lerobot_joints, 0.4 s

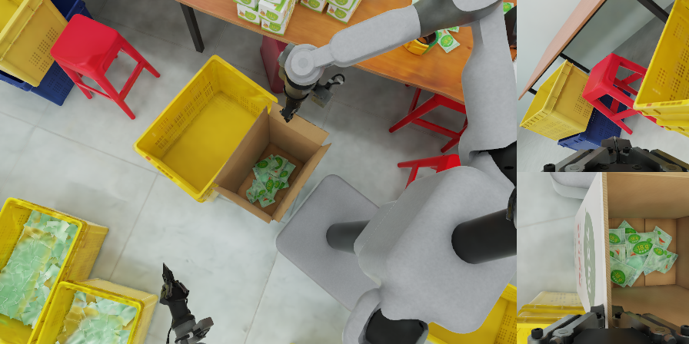R joints -132 -53 88 95 -7 42 -54, 464 -110 109, -2 12 -99, -12 99 12, 3. L joints 99 -25 -42 -82 -2 -37 4, 466 503 65, 88 -36 -30, -43 -41 -80, 0. Camera 305 228 1072, 12 -15 -98, -77 -64 0
{"right_j1.pos": -132.0, "right_j2.pos": -53.3, "right_j3.pos": 88.1, "right_j4.pos": 95.2, "right_j5.pos": -6.6, "right_j6.pos": 41.6, "right_j7.pos": -53.5, "right_grip.pos": 3, "left_j1.pos": 98.7, "left_j2.pos": -24.8, "left_j3.pos": -42.3, "left_j4.pos": -81.8, "left_j5.pos": -2.3, "left_j6.pos": -36.6, "left_j7.pos": 4.3, "left_grip.pos": 0}

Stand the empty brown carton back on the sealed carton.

{"right_j1.pos": -130.2, "right_j2.pos": -54.8, "right_j3.pos": 90.6, "right_j4.pos": 95.2, "right_j5.pos": -1.6, "right_j6.pos": 41.6, "right_j7.pos": -53.0, "right_grip.pos": 0, "left_j1.pos": 98.7, "left_j2.pos": -24.8, "left_j3.pos": -42.3, "left_j4.pos": -81.8, "left_j5.pos": -2.3, "left_j6.pos": -36.6, "left_j7.pos": 4.3, "left_grip.pos": 0}
